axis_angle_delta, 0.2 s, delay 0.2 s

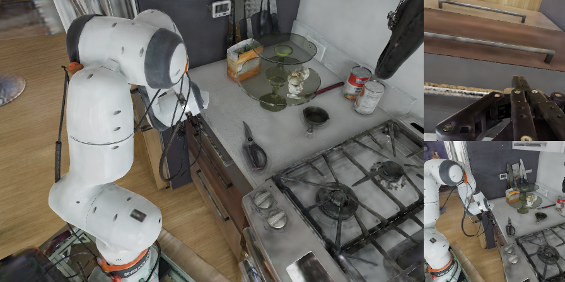R 513 194 -79, 26 -5 -97, 26 97 1, 0. Camera -89 -359 779, 52 41 -75, 62 -78 0

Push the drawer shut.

position: 1.2 -0.6 -1.2; rotation: -0.45 0.70 0.55 1.2; gripper: 0.0
